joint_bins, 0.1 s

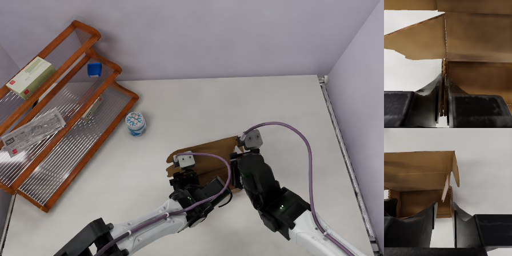R joints 34 76 49 -11 20 13, 333 -139 152, 81 14 -57, 18 -98 1, 29. L joints -56 114 73 -28 -47 -61, 312 18 44, 74 19 -65, 25 -97 0, 8. Camera 58 13 918, 46 -3 -89, -4 -100 1

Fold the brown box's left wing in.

128 128 128 128 128 128 87 128 128 128 128 128 128 0
